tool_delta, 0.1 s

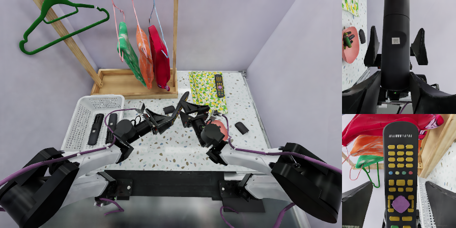R 59 503 303, -31 2 95, 0 100 -2, 83. L -4 505 238, 82 1 57, -2 -100 5, 47. Camera 703, 0 88 47, 100 0 0

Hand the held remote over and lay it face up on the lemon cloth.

R499502500499500500501 L500500500500500500454
